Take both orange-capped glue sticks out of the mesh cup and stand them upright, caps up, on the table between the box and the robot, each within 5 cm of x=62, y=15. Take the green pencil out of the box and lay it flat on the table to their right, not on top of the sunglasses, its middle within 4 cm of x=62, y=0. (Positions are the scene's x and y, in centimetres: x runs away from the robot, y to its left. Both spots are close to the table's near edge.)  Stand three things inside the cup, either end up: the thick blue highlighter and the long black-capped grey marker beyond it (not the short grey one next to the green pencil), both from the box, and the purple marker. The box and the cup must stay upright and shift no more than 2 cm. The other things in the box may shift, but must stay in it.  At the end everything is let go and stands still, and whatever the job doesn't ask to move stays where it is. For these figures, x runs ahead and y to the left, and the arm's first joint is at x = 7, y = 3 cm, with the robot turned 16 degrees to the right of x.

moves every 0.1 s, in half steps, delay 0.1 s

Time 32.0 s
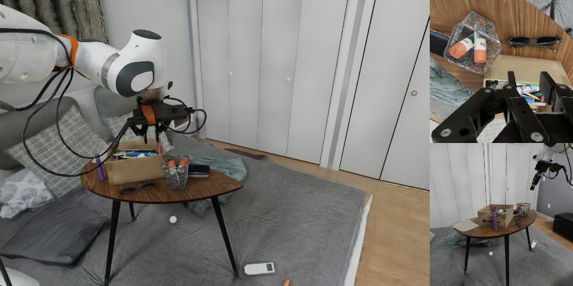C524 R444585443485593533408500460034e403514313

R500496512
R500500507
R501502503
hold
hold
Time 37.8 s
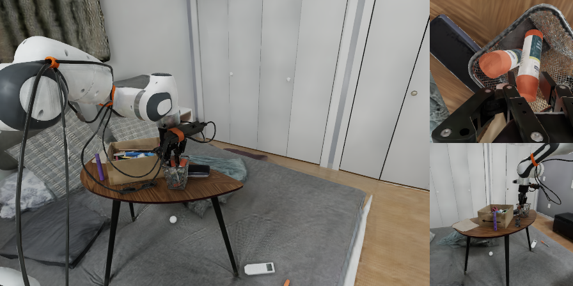C524 R457622466502599510426509433034e409526353

R496504502
hold
hold
hold
hold
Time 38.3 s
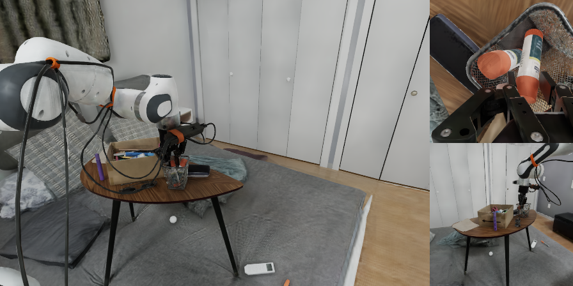C524 R457623466501599511426508433034e410526353

hold
hold
R500500500500498500466
R500500500500500500466
R500500500500500500470
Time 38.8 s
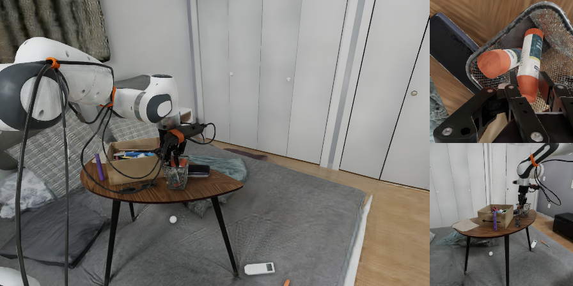C524 R456623466501599511426508433028e410526353

R501500498500500500475
R501500498500500500475
R501500498500500500475
R501482498
R499464497
R500440496503500502490
R499416495505502503490
R497392489512502507490
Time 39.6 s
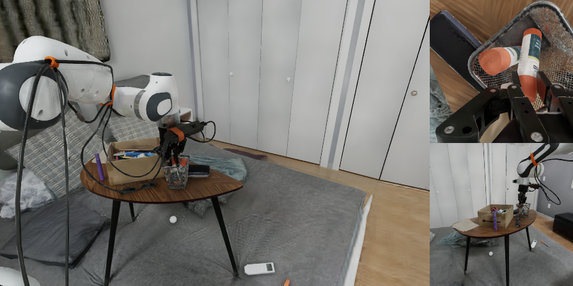C524 R457620467501599513426510433026e409525352

R494376487516504512490
R489356482527504518490
R482344478533506519490
R444368465536506521490
R402398450535506520490
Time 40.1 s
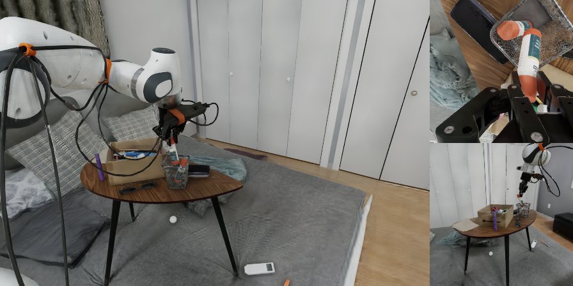C524 R457597469495595529423515438026e408521342

R361446441532504516490
R339480435529504514490
R330500430527504513490
R330508427527506513490
R335512426524508514490
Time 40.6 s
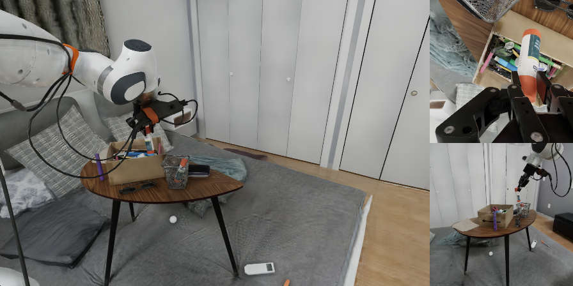C524 R433587463486586549421520442026e402515322

R341514424524508514490
R349532425521508512490
R358552425517508510490
R376578438512506507490
R391596449509504505490
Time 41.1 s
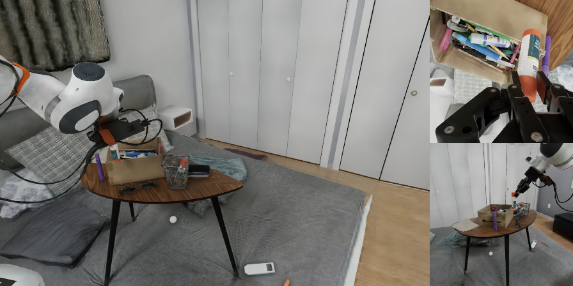C524 R405593454482577561418522448026e398514306

R416602474505504503490
R434602494
R453592514
R465586528
R479566532
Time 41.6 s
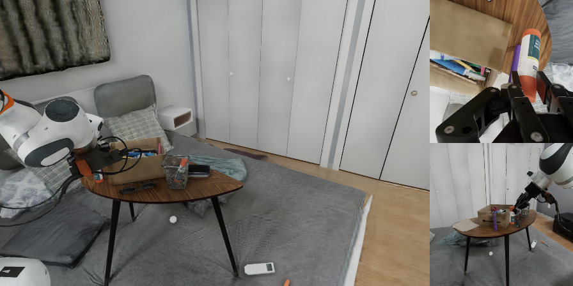C524 R390611449481575564416521451026e398514309

R484546535
R490520533
R492502530
R493494524
R492490518
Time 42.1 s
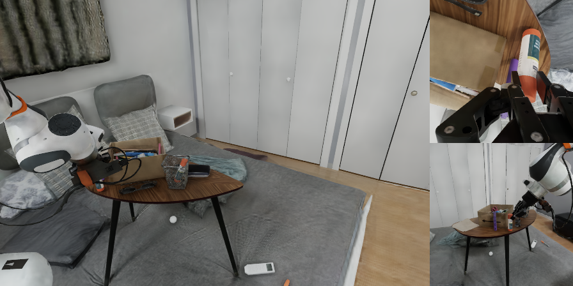C524 R388620451482576563416521450025e397514318

R491490516
R491492516
R493494512
R497498510
R499500506
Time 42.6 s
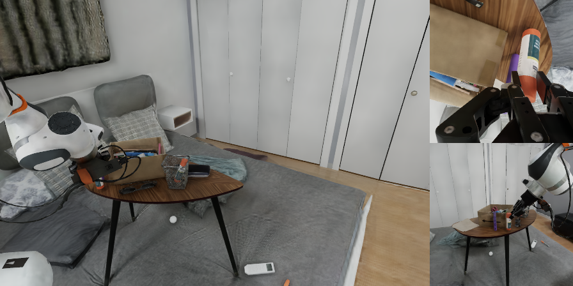C524 R387619453482575564416522450025e397514319

hold
hold
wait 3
R499504502499498502490
R496508502497498505490
R494512506496498507490
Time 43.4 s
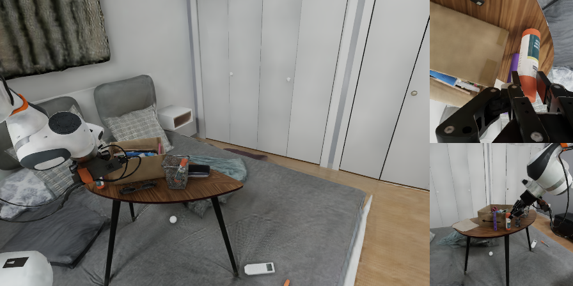C524 R388619454482575564416522450025e397514320

R492516507496498507490
R492518507496498507490
R491516504497498505490
R491514504499498506490
R492510502499496506490
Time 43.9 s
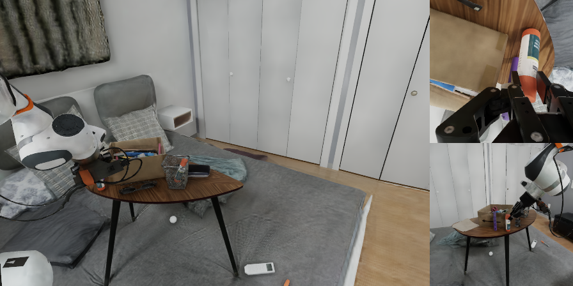C524 R388622454481575563415520451025e396515322

R492508502
R494504503
R492502502
R493502500
R491502499
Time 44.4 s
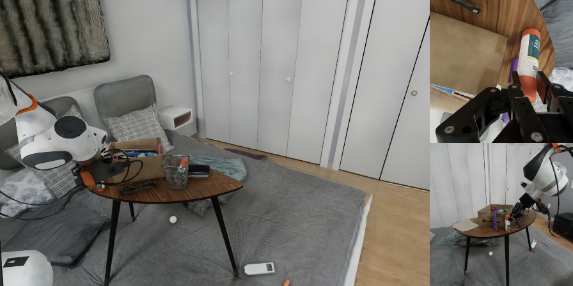C524 R388623455480575563415519450025e396515324

R491502499
R494502499
hold
hold
hold
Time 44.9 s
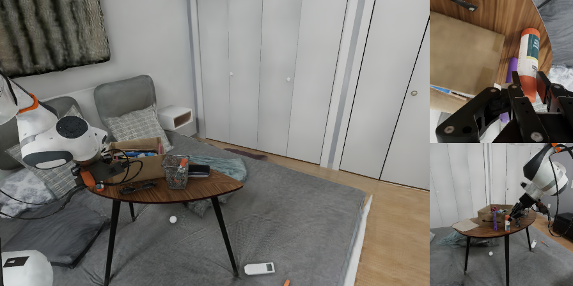C524 R387623455478575562416517449025e396515324

hold
hold
R501502498498500499517
R501502498498500499517
R501502498498500499517
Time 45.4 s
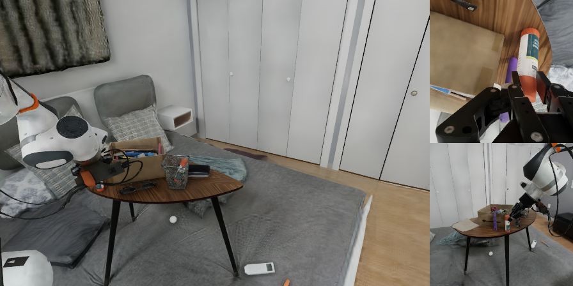C524 R387623455478575562416517449029e396515324

R501500498501502498509
R506478485
R512456472
R520424465497508501500
R519428463498510503500
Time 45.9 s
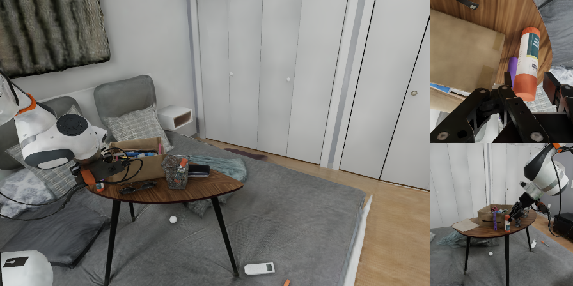C524 R387621455479576561416518449042e396515322

R521408455496516507500
R536394458491530511494
R534412464492528509494
R549402471489540512500
R581430480482554515500
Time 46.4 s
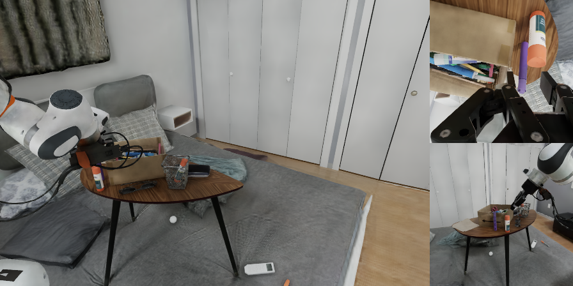C524 R393605452483578560409512459036e397514309

R612448493476568518500
R639472506473576519500
R651490515472578521500
R652502525471580522500
R649510533471580522500
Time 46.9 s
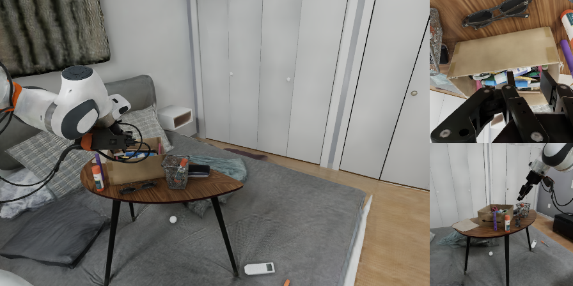C524 R416598450499586552400498501036e394514307

R648512539471578522500
R648510544470578524500
R650508545470578524500
R650506547471580522500
R633522554475568520500
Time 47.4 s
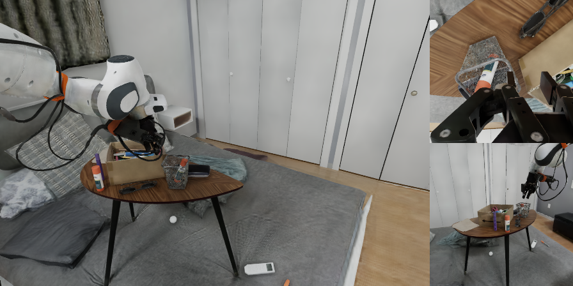C524 R445600453507594532414489550036e401515322

R613540560479558516500
R573554561487536511500
R539562560492520507500
R516548548496510502500
R507530536497506501500
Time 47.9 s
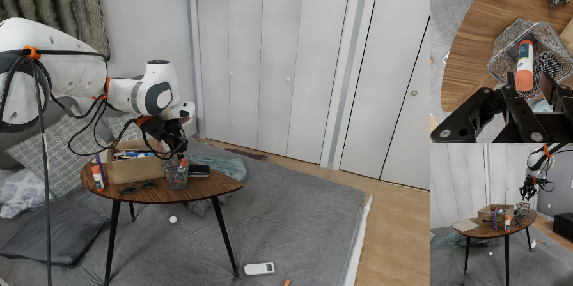C524 R463610460506598520433489573036e412520339

R500508528
R497494521
R494488518
R495488513
R495490513
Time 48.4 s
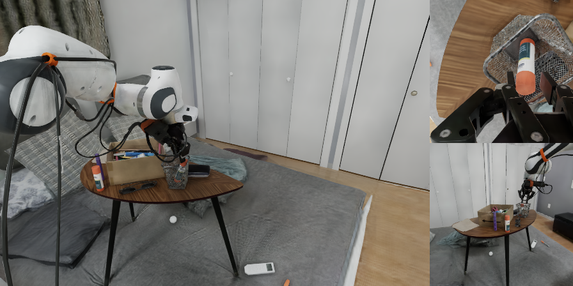C524 R464613463505598519434490574036e415522343

R496490511
R494492510
R496496507
hold
hold
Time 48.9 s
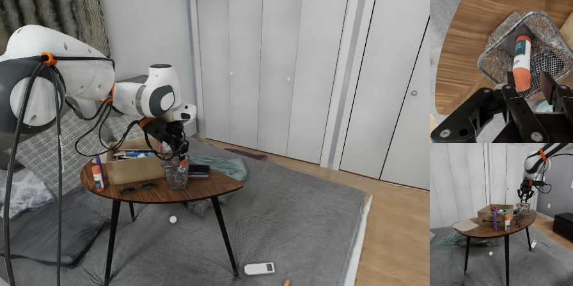C524 R463612464506598519434490575036e414522343

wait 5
R502502501
R502506504
R504512505
R503516506
R503516506
R503516506
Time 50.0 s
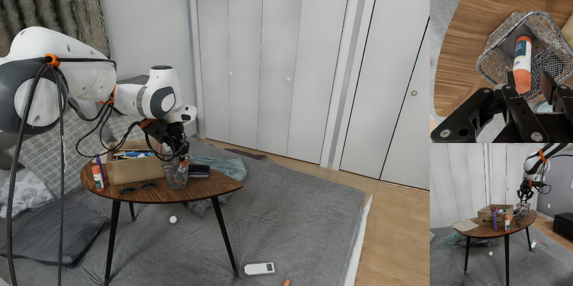C524 R463614465506598518434490575036e415523344

R503516506
R503514506
R504516509
R504516509
R503514506
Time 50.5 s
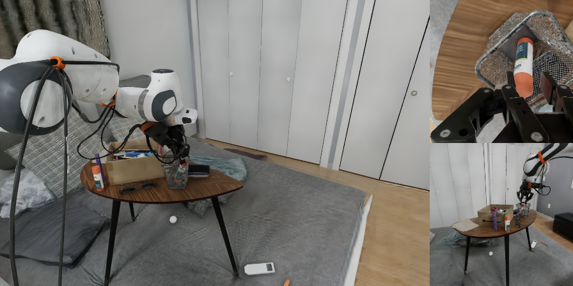C524 R463617465506598518434490575036e416523346

R503516506
R503516506
R503514506
R501516505
R501518505
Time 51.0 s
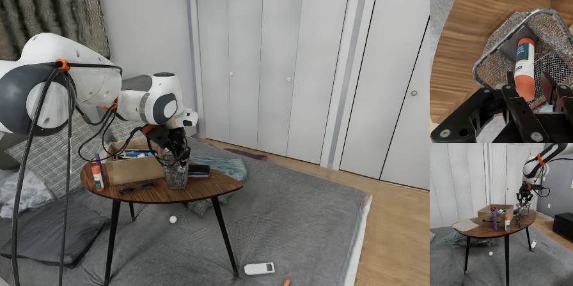C524 R464619466506598518434490575036e416524347

R501516505
R501518505
R501518505
R501516503
R501510503
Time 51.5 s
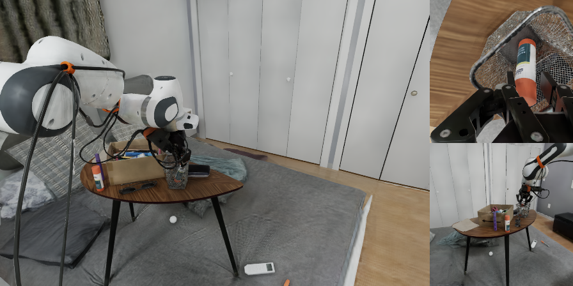C524 R464622467506598518434490575036e417525348

R499506502
hold
hold
hold
hold
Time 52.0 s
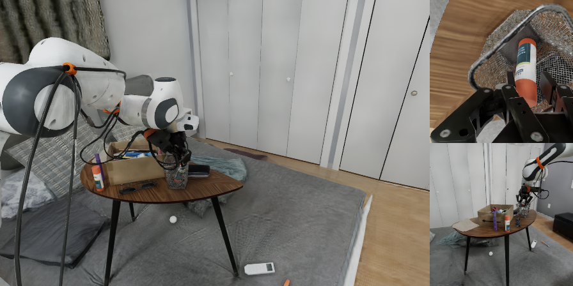C524 R464623467506598518434490575036e417525349

R498504496
R499502495
R499500495
R500498496
R500496496
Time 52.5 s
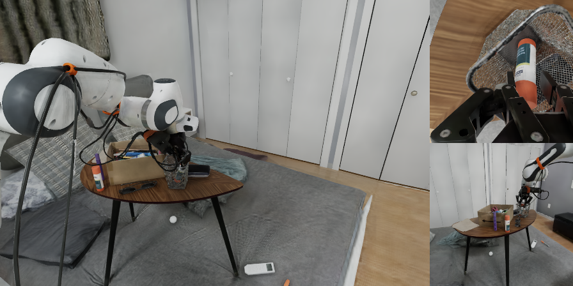C524 R464624468506598519434490575036e417525349

R500496496
R500496496500500500465
R500496496500500500465
R500496496500500500468
R500498496500500500475
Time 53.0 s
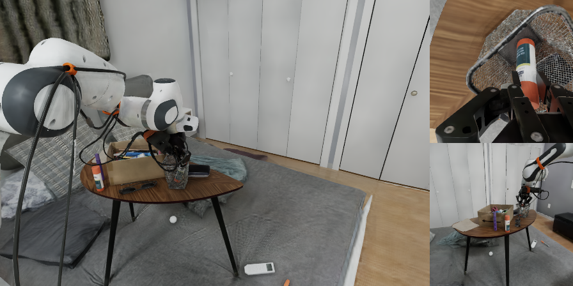C524 R464624467506598519434490575025e417525349

R499498497500500500475
R498498499500500500475
R500500500
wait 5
R500484500
R498466499
R498444499501492498490
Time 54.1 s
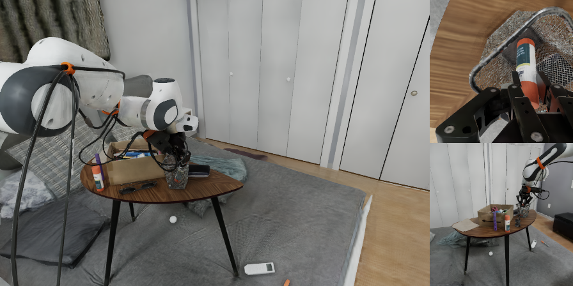C524 R464623467507598519434490575025e417525348

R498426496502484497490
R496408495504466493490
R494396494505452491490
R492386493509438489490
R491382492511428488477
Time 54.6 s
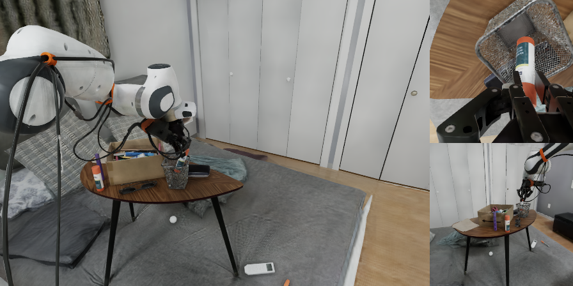C524 R464609467510596525423491563019e414522342

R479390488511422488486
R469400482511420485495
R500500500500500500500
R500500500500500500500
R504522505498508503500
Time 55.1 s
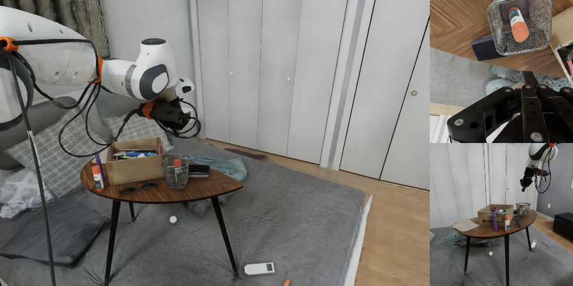C524 R463590466508593535405495532001e409518334

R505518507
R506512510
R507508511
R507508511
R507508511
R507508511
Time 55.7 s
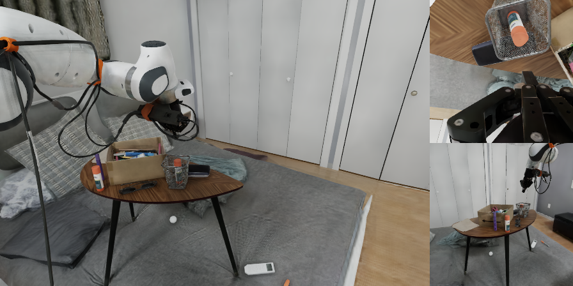C524 R462592465507594534406495535001e410518334

R506506510
R504502509
R503496506
R501494505
R501494503
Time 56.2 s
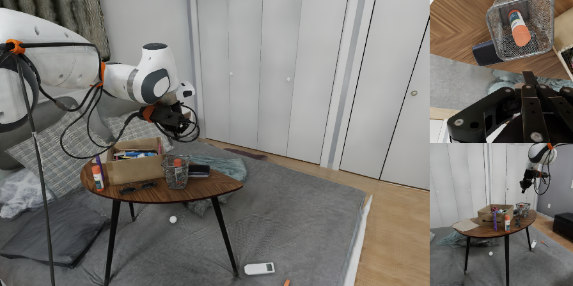C524 R463593466507594534406495535001e410518335

hold
hold
R498502496
R498502496
R493530492494486499539
R490560485490472497539
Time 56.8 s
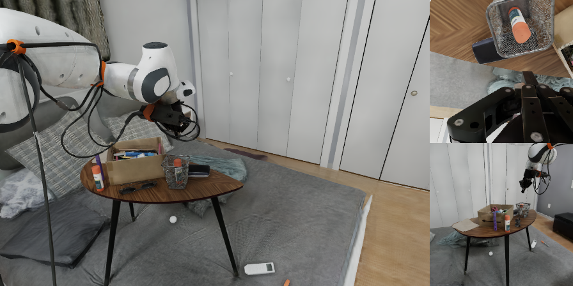C524 R463593467508593535406495534002e411519336

R487584483487460495536
R486600480487456495525
R490592490491466495516
R494578499498478496506
R498554503500486496500
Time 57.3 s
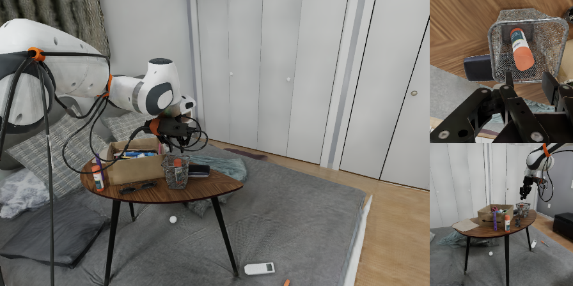C524 R461608465503596528401499516040e413520340

R499538502502490497500
R500520500502492497500
R499508497504494498500
R499502497504496498500
R499500497504496498500
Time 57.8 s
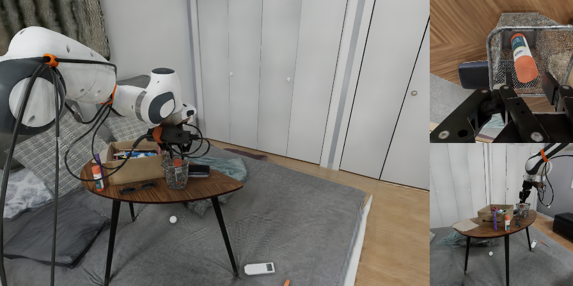C524 R461614466503596527401499513040e415522342

R499500495504496498500
R499500495504496498500
R499502495
R497500494
R498498492
R497496494
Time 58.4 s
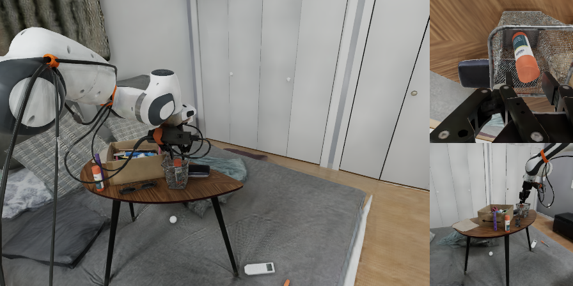C524 R462614467503596528401500511040e415522342

R497494494
R499494495
R499496497
hold
hold
